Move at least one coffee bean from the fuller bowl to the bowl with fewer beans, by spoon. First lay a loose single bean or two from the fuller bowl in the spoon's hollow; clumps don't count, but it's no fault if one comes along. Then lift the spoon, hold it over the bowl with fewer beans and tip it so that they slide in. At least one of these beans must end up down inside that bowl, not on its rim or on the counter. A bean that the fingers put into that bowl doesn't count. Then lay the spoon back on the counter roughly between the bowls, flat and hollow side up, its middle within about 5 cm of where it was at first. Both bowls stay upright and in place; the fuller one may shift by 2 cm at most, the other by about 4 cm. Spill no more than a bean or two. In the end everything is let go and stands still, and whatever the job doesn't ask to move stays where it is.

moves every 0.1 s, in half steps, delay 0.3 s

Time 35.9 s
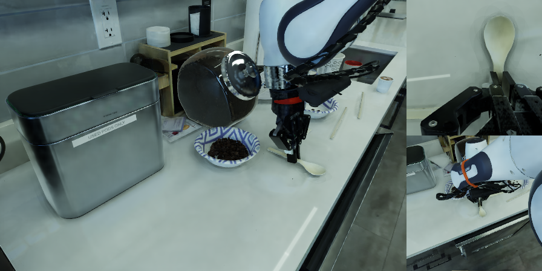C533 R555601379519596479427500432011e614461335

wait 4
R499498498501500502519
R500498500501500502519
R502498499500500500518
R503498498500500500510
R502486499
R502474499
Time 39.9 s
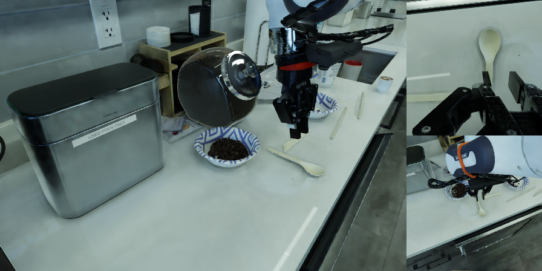C533 R555583379518596479427499432030e619455325

hold
hold
hold
hold
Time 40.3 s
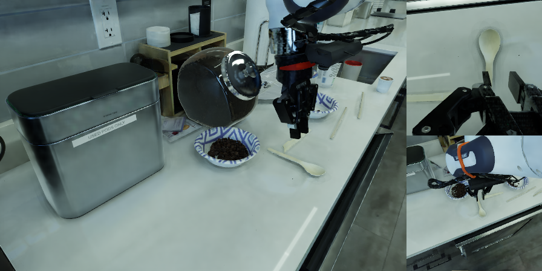C533 R555583379518596479427499432030e619455325

done
